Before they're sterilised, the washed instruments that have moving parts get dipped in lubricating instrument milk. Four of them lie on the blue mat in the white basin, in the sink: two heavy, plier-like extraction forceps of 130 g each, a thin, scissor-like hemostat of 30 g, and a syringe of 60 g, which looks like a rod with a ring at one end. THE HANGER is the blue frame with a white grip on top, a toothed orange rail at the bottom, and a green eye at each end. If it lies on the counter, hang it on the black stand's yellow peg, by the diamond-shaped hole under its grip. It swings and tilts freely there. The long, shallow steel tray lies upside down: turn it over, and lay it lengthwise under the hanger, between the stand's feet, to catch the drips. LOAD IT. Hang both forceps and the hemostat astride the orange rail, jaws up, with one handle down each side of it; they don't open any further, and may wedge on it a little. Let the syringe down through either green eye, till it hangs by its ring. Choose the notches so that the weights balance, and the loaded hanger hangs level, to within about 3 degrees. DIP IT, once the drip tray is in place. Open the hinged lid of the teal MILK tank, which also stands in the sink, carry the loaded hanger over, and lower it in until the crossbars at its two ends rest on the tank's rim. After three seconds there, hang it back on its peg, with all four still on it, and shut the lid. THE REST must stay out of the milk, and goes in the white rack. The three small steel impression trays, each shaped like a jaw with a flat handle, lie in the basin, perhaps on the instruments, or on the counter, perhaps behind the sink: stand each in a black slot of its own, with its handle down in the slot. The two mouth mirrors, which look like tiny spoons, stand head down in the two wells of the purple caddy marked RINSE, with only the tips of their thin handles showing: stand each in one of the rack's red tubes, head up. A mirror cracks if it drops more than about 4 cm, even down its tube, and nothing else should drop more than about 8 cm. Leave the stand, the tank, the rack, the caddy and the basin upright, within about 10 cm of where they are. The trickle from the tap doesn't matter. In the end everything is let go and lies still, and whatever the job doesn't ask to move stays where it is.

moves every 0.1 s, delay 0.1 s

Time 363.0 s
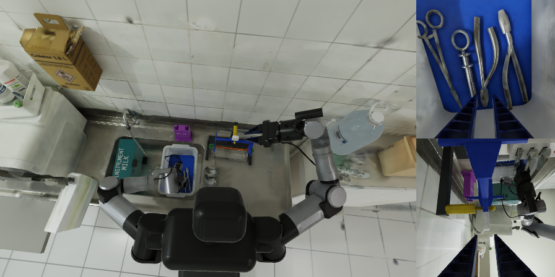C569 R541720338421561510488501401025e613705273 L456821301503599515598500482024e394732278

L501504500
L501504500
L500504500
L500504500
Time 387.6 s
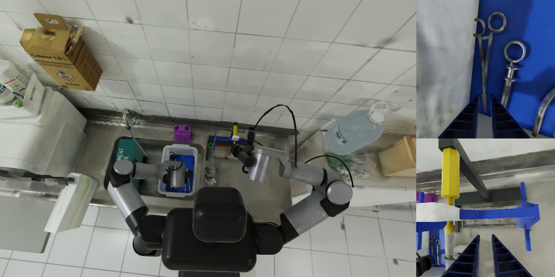C569 R538743332490584554597520488019e606683275 L443822306473596510596526510018e407721294

L499504501
L499503500
L499504499
L499504500
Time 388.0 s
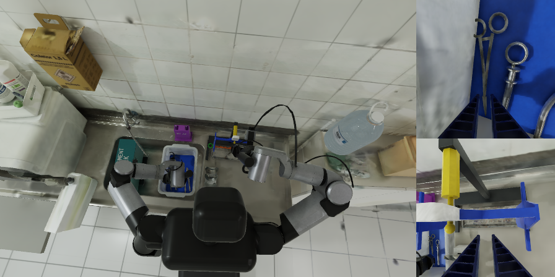C569 R538743332490584554597520488019e606683275 L442824306473596510596526510018e407721294

L499504500
L499504500
L499504500
L499504500
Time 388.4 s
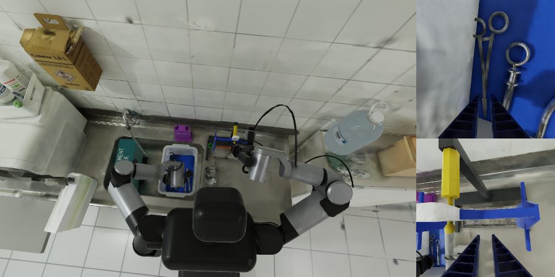C569 R538743332490584554597520488019e606683275 L442825306473596510596526510018e407722294

L498504500
L498504500
L499504500
L499504500
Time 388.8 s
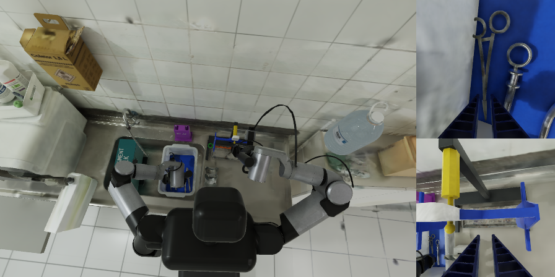C569 R538743332490584554597520488019e606683275 L442826306473596510596526510018e407722294

L499504500
L498503500
L499504500
L499504500
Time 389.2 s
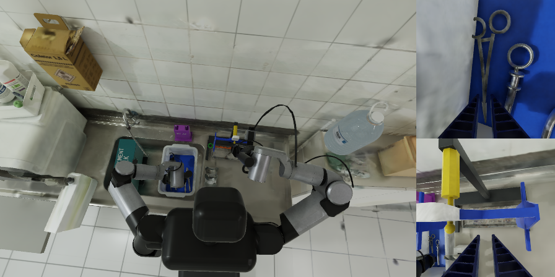C569 R538743332490584554597520488019e606683275 L441827306473596510596526510018e407723294

L499504500
L498504500
L500500500
L500500500
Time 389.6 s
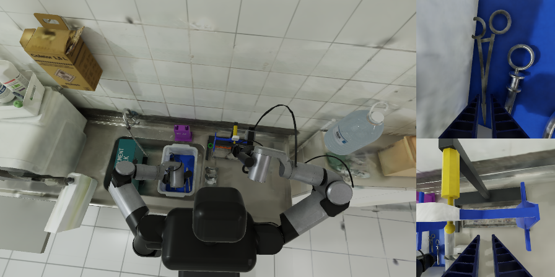C569 R538743332490584554597520488019e606683275 L441828307473596510596526510017e407723293

hold
hold
L501501500500500498500
L503501499501500496500
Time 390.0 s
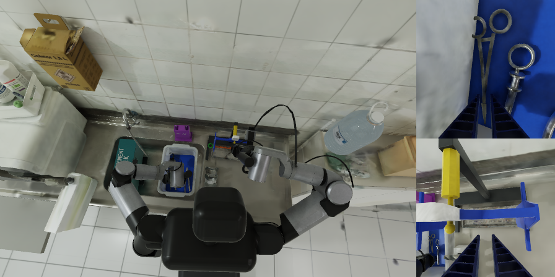C569 R538743332490584554597520488019e606683275 L441828307474596510596525510017e407723293

L503501498501500496500
L504501498500501496495
L505501499500501496495
L505501499500500496500
